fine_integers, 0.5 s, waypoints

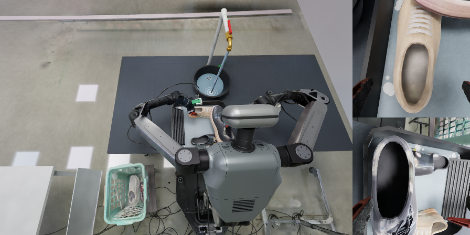R 222 -87 226, -25 47 -84, -6 86 50, 90. L 398 123 121, 3 -57 -82, -100 -5 0, 91. Camera -67 288 1166, 36 -2 -93, -6 -100 0
22209,-8711,22628,1865,-28071,-7422,9024,39841,12254,12113,19305,-18350,6073,9087

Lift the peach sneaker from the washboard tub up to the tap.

20048,-4706,13623,1846,-28101,-7334,4966,40050,7259,5196,18557,-18767,6019,9140
